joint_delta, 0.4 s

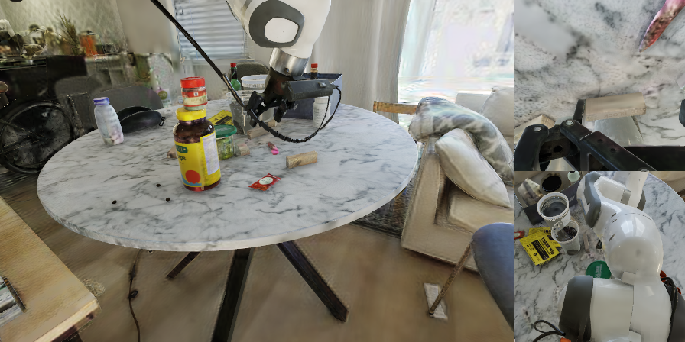R joints -39 56 22 -71 9 117 -105, 693 -197 51, 5 45 -89, -97 25 7, 88. Camera 92 -649 280, 69 57 -45, 61 -79 -6

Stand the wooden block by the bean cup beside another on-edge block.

R491582532587512471422501
